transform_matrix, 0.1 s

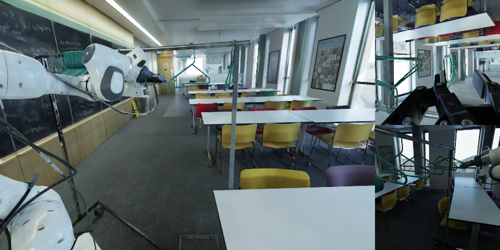R 543 142 682, 94 11 -32, -12 99 -1, 42. Camera -21 -535 731, 70 65 -29, 67 -74 -3
matrix: -0.318 -0.119 0.941 0.543 -0.046 0.993 0.111 0.142 -0.947 -0.008 -0.321 0.682; gripper: 0.042

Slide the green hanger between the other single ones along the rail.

matrix: -0.318 -0.115 0.941 0.569 -0.044 0.993 0.106 0.144 -0.947 -0.008 -0.321 0.669
